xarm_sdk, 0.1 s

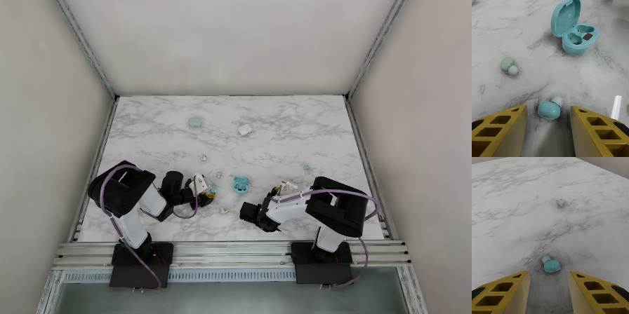R 209 -200 48, 75 -44 -49, -51 -86 -1, 39. L 237 85 13, 40 -76 -51, -89 -45 -2, 41. Camera -167 -6 951, 51 -1 -86, -1 -100 1
right.set_servo_cartesian([208.5, -199.6, 47.7, -178.9, -60.9, -31.6])
right.set_gripper_position(348)
left.set_servo_cartesian([236.9, 84.6, 12.5, -177.2, -59.5, -65.8])
left.set_gripper_position(371)

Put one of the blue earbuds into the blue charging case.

right.set_servo_cartesian([208.6, -199.4, 47.8, -178.7, -60.9, -31.8])
right.set_gripper_position(356)
left.set_servo_cartesian([239.0, 82.5, 11.6, -178.8, -59.9, -63.5])
left.set_gripper_position(370)
